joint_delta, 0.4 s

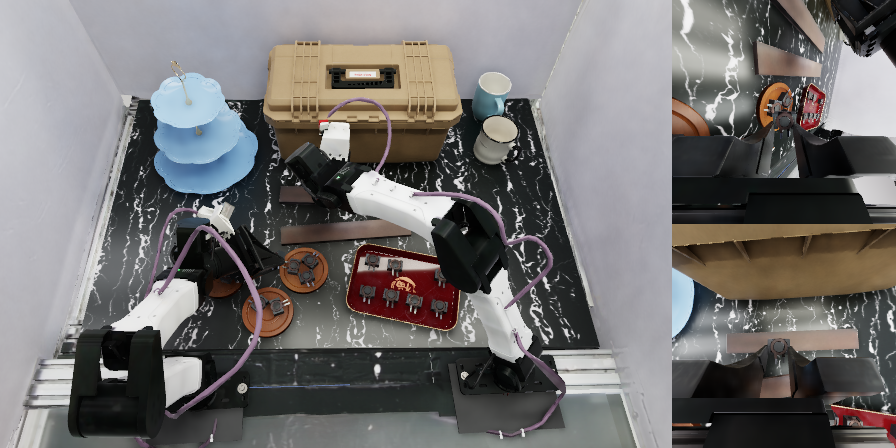R joints 49 126 102 -28 40 40, 430 29 97, 79 -9 -60, -12 -99 0, 31. L joints -3 69 22 3 39 -38, 245 161 73, 52 -67 -54, 3 -61 79, 30. Camera -164 50 946, 49 -3 -87, -5 -100 0

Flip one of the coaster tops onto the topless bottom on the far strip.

R493552513537463476489 L532715536904621251489
